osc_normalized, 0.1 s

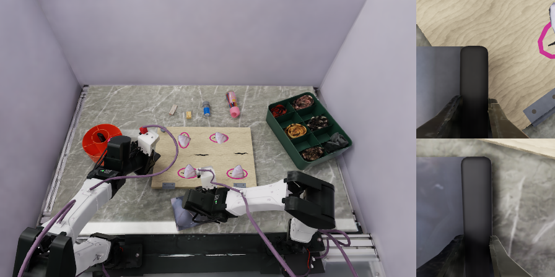R 160 -19 27, 59 10 -80, 18 -98 1, 20. L 295 171 126, 62 -51 -60, -64 -77 0, 20. Camera -152 30 972, 53 -7 -85, -8 -100 3

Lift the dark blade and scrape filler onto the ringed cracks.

[-0.002, 0.002, 0.000, -0.004, 0.007, 0.000, 1.00, 0.000, 0.000, 0.000, 0.000, 0.000, 0.000, 1.00]
